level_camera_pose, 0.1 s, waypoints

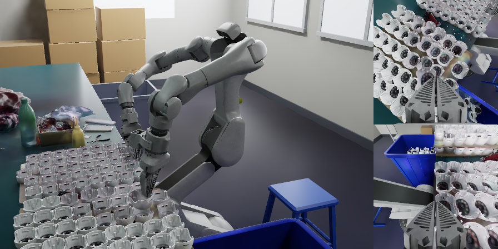R -238 811 1763, 20 82 -53, -94 0 -35, 3. L -134 685 1209, -20 97 14, 58 0 81, 3. Base. Camera 847, 0 34 94, 100 0 0
R440703691520582447406500465003 L466671552480597514558500581003 B500500500

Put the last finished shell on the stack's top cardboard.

R441693691520582446406500465000 L466671553480597514559500581000 B500499500
